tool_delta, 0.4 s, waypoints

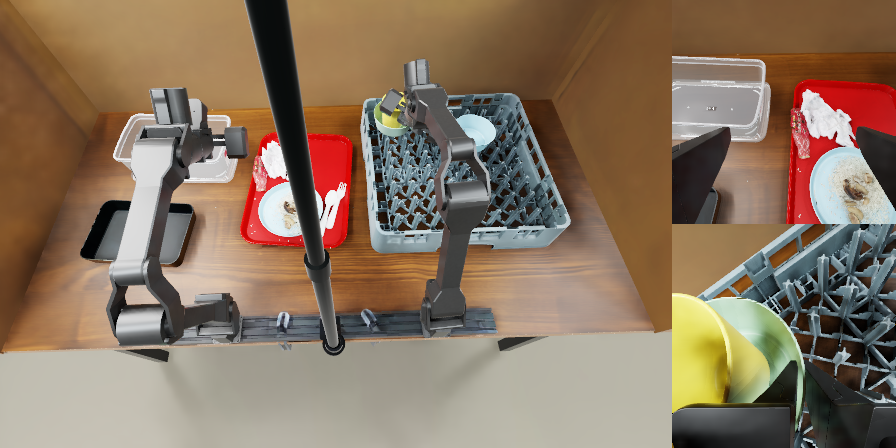R 202 702 714, 12 80 59, 83 24 -50, 2. L -284 567 531, -2 65 76, 100 1 1, 86. Camera 859, -2 87 48, 100 2 0

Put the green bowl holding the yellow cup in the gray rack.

R492515520498500502518 L500500500
